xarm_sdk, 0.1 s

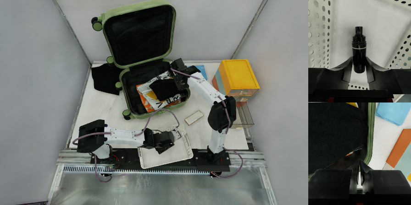R 399 -145 161, 49 -5 -87, 33 -92 24, 0. L 64 -18 37, 21 -41 -89, -88 -47 1, 35. Camera -161 2 956, 49 3 -87, 1 -100 -3
right.set_servo_cartesian([399.1, -145.3, 161.2, 164.8, -25.4, 26.2])
right.set_gripper_position(0)
left.set_servo_cartesian([63.9, -18.1, 37.0, 179.5, -27.3, -62.0])
left.set_gripper_position(355)

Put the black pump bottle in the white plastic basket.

right.set_servo_cartesian([399.7, -146.0, 158.7, 164.9, -25.7, 25.5])
left.set_servo_cartesian([63.9, -18.2, 37.2, 179.5, -27.4, -61.9])
left.set_gripper_position(0)
